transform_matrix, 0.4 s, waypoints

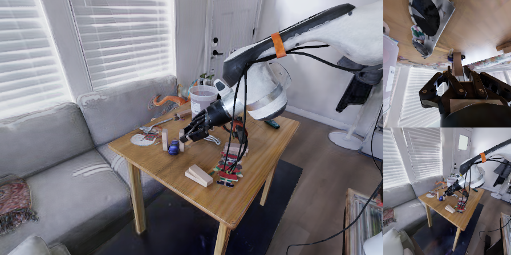R 664 142 59, 68 39 -63, -49 87 1, 46. Camera 339 587 433, 47 -71 -53, -83 -56 1
matrix: -0.548 -0.491 0.677 0.664 -0.303 0.871 0.387 0.142 -0.780 0.007 -0.626 0.059; gripper: 0.046

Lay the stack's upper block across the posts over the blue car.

matrix: -0.645 -0.392 0.656 0.628 -0.266 0.920 0.289 0.133 -0.717 0.011 -0.697 0.087
